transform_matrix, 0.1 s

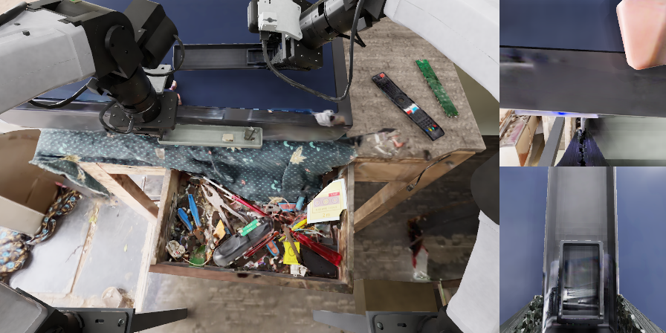R 463 -36 179, 28 58 -77, 93 3 36, 47. L 345 179 98, 13 3 -99, -2 -100 -3, 1. Camera 53 2 552, 43 0 -90, 1 -100 0
right matrix: -0.231 0.931 0.283 0.463 0.818 0.028 0.575 -0.036 0.527 0.364 -0.768 0.179; gripper: 0.047
left matrix: 0.991 -0.019 0.129 0.345 -0.023 -0.999 0.029 0.179 0.128 -0.032 -0.991 0.098; gripper: 0.001

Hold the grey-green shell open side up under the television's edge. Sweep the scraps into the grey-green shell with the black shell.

right matrix: -0.202 0.909 0.364 0.497 0.832 -0.037 0.554 0.020 0.517 0.414 -0.749 0.168; gripper: 0.003
left matrix: 0.986 -0.055 0.157 0.343 -0.055 -0.998 -0.005 0.215 0.157 -0.004 -0.988 0.105; gripper: 0.000
